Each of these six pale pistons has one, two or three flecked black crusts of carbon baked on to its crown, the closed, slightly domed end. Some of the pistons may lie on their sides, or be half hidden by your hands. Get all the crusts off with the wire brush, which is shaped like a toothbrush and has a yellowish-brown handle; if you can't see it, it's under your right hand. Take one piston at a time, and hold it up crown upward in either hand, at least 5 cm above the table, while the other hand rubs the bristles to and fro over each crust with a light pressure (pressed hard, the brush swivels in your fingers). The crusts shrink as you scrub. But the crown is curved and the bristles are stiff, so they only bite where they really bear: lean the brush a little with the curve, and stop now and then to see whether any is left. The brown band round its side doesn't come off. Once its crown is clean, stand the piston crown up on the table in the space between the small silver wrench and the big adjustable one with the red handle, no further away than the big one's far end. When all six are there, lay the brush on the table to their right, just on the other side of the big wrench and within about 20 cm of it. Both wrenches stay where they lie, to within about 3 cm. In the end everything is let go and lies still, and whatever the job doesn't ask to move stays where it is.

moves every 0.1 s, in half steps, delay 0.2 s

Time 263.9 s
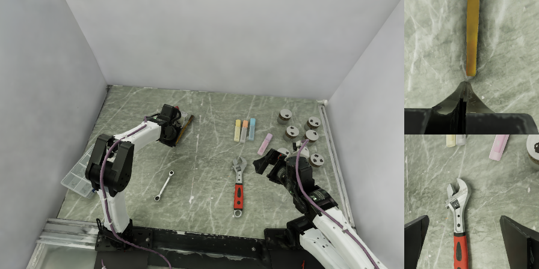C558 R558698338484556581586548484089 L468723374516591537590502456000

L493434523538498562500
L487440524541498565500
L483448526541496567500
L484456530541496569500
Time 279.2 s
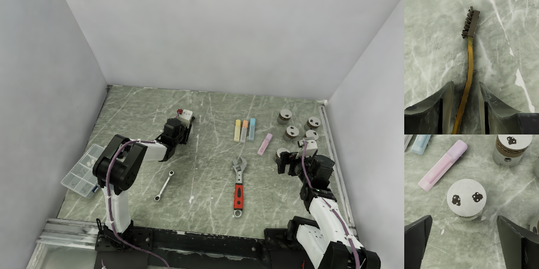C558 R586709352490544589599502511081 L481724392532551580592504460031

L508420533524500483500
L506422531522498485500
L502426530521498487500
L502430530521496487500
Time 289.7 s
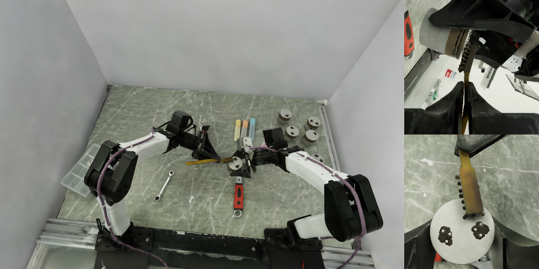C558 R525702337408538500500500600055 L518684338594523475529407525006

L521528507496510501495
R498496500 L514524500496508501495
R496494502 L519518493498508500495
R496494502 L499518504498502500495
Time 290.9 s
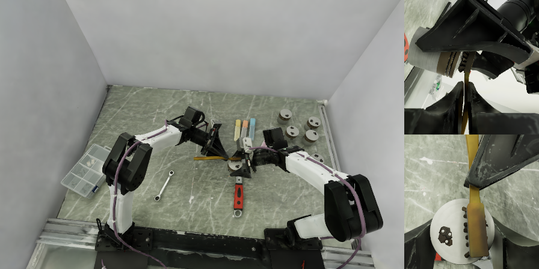C558 R526703337408539500500500600055 L524685340592519465528407523006

R498496500 L504522512493496507495
L514522502495500507495
L524520497495504505495
L501522510495498505495
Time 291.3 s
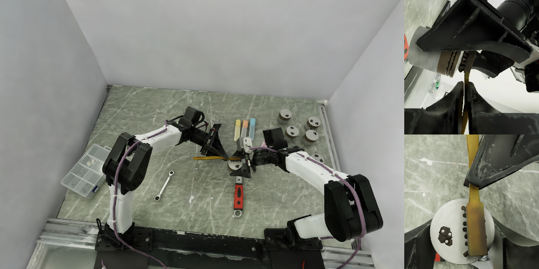C558 R525703337408538500500499600055 L524685340592518465527407524006

L479524523493494505495
L488524520493492507495
L502524514491494509495
L523528523501490510495
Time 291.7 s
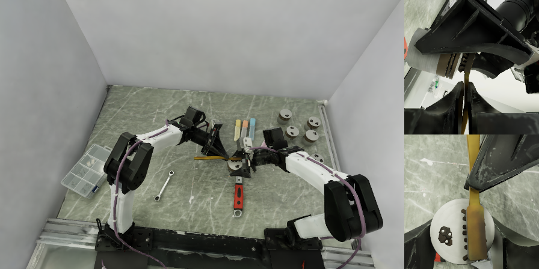C558 R525702337407538500500499600055 L524685340592517464527407524006

L541532533510486513495
L531516524530472510495
L523498509548462510495
L503494473554458509495
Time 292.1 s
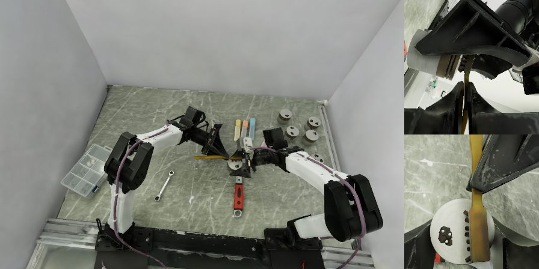C558 R525702337407537500500499600055 L525685340592517465527407525006

R499498504 L492488451551462507495
R501498506 L493506461535474504495
R503500508 L500522486520484501495
R503504506 L494532501508488503495
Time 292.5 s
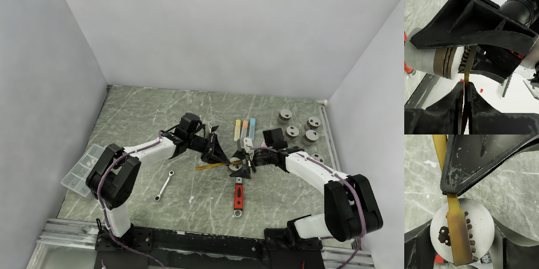C558 R525702336407536499499501600055 L525685333595527483529405508006

R502504504 L480536505501488508495
R502504504 L502528514499490510495
R502502504 L525520523499492510495
R502502504 L518520518499494510495
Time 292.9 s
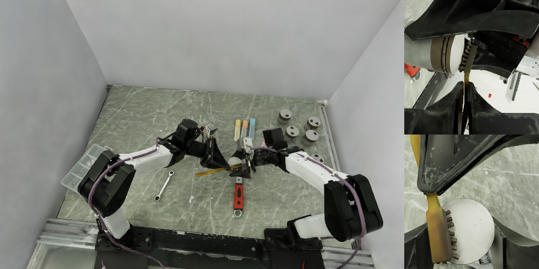C558 R525702336407536499499500600055 L525685330596526487526404502006

L504518512501494506495
L482524502499492508495
L469530496497490510495
L493524507499492510495
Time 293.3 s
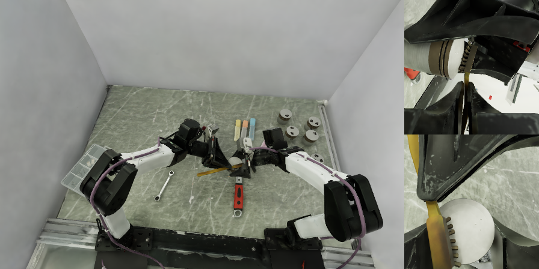C558 R525702337407538500500500600055 L527686331595527488528404502006

L520516518499494510495
L514514518501496508495
L502514514503494506495
L482522504501492508495
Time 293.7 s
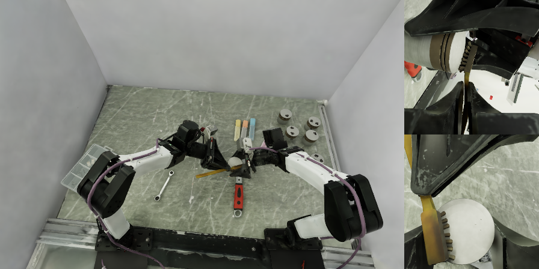C558 R525703337408538500500500600055 L526686330595528488528404501006

L469528498499490510495
L493522509501492510495
L520514518501496510495
L514514514503498508495
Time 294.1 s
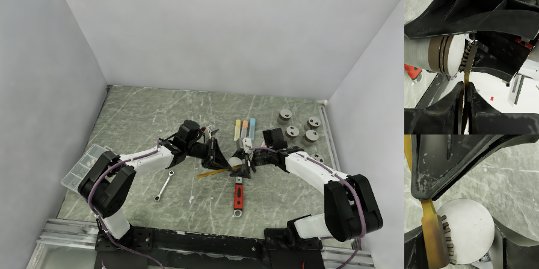C558 R525703337408538500500500600055 L526686329595528489529404500006

L500514512505496505495
L480522499503496506495
L466530488499496508495
L468504486497498504495
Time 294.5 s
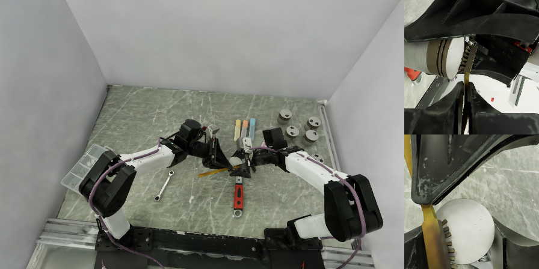C558 R525702337408538500500500600055 L527686330595529489529404500006

L471478482494504501495
L457474493482504498495
R502502504 L442470503475504491495
R502504504 L432476517470500488495
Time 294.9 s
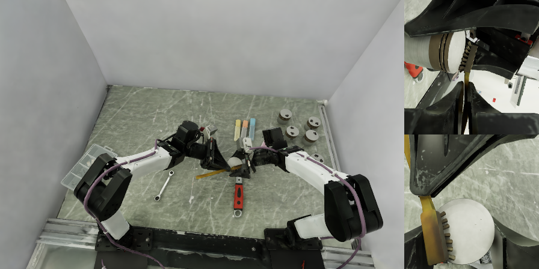C558 R525702336407537499499501600055 L525685329595529490530404499006

R502506502 L429484527468496488495
R504506499 L450486519477498491495
R504506499 L471486510487500492495
R504508498 L488488498491502495495
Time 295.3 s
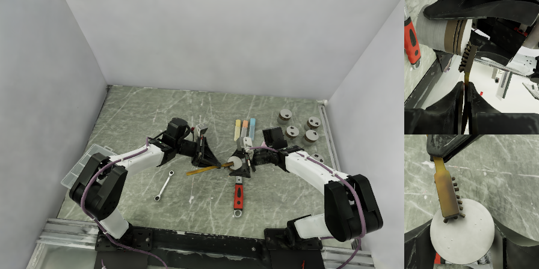C558 R525701337407537499499499600055 L516684332596525489527404512006

R502506498 L493490495493502495495
R502506498 L496490497496502497495
R502506498 L496490499
R502506498 L496488501
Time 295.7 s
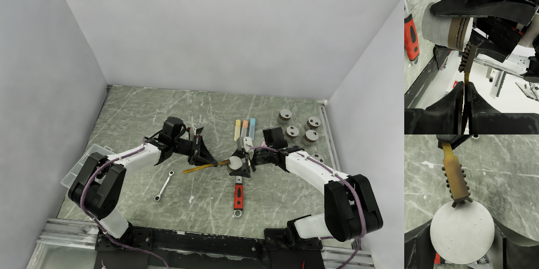C558 R525701337407537499499499600055 L514683333596524488525405516006

R502506498 L498490500
R501506496 L498492502
R501504496 L499494504
R501504496 L499494504
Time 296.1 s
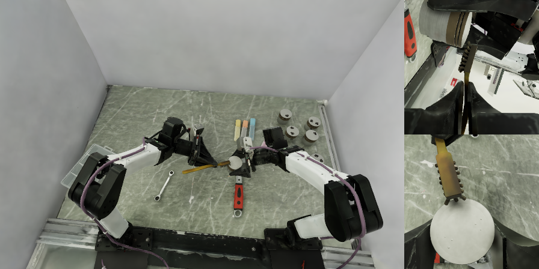C558 R525702337407537500499499600055 L514683332596523487525405518006

R501504496 L499494504
R499504496 L499494504
R499504496 L500494502
R499504496 L500496502
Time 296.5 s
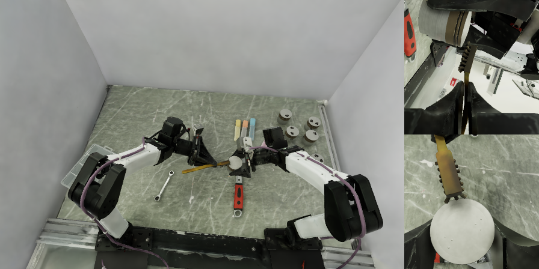C558 R525702337407537500500499600055 L514683332597522487525405518006

R499504496
R499504496
R499502496
R499504496
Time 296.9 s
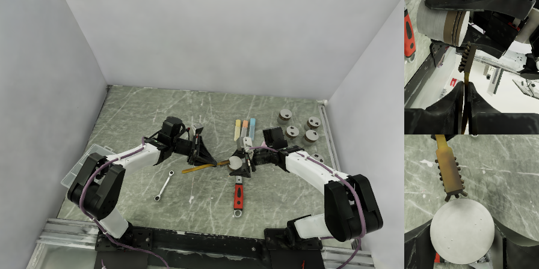C558 R525702337407537500500499600055 L513682332597522487524405518006

hold
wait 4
L506506499494514503495
L512514498485530506495
L533514518484536504495
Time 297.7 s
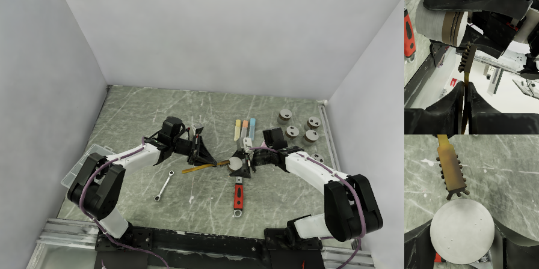C558 R525702337407538500500500600055 L513682332597522487524405517006

L546522530482536504495
L551532518484530504495
L553530503488526504495
L537536489488518504495
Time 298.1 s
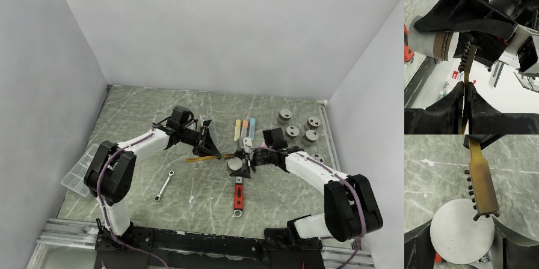C558 R525702337407538500500500600055 L518681340595522476526405515006

R498496500 L525544489489512506495
R494492497 L529540474491514505495
R492490497503496506490 L538534467495516505495
R492488499505496505490 L516534480492510503495
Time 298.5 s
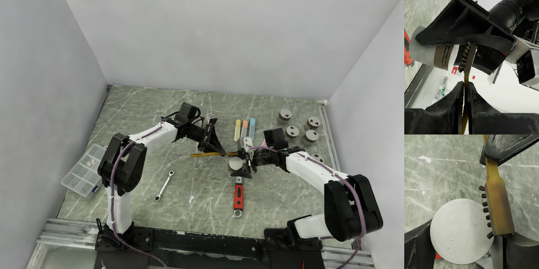C558 R527704337408540502502501600055 L522683343593521470527405517006

R490486501505494505490 L491534493492504503495
R490484501507494507490 L503532492493504505495
R490484501507494507490 L519532488493504507495
R490484503507494507490 L531530474493508507495
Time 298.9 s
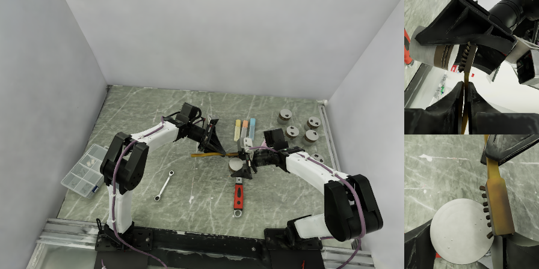C558 R527704337408540501503503600055 L522684343593520468527405518006

R490486501507494505490 L536528469493512505495
R490486501505494505490 L514530484491506505495
R492486503505496505490 L492532497488502504495
R490486503507496505490 L505532493489502507495
R492486503507496505490 L519532491489502509495
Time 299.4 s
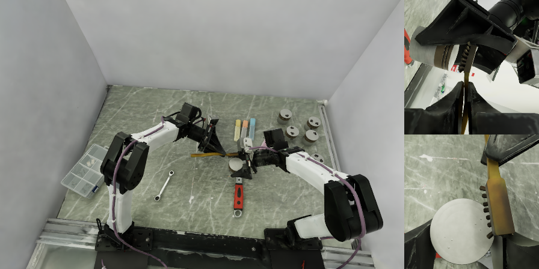C558 R527704337408540501503503600055 L522684343593520468526405518006

R494490503 L534534480491506509495
R496492502 L543532472493510509495
R496492502 L518534486491506507495
R496492502 L496536501491500507495
